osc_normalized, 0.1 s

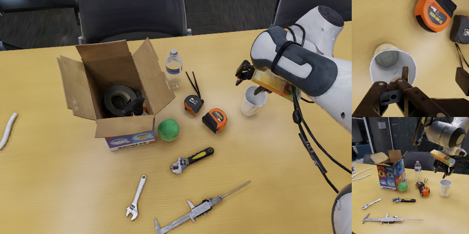R 720 -45 160, 11 28 -95, 39 87 30, 70. Camera 259 229 866, 46 -3 -89, -7 -100 0

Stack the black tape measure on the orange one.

[0.016, 0.069, -0.007, -0.019, 0.029, -0.023, -1.00]
